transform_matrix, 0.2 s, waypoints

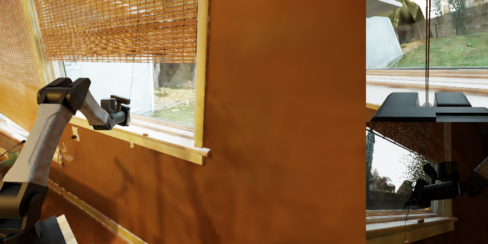R 498 430 79, 85 51 -11, 49 -85 -19, 2. Camera 44 -451 398, 66 67 -32, 71 -70 0
matrix: 0.186 0.489 0.852 0.498 -0.108 -0.852 0.512 0.430 0.977 -0.188 -0.105 0.079; gripper: 0.002

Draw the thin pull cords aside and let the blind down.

matrix: 0.231 0.538 0.811 0.480 -0.148 -0.804 0.576 0.476 0.962 -0.253 -0.106 0.097; gripper: 0.000
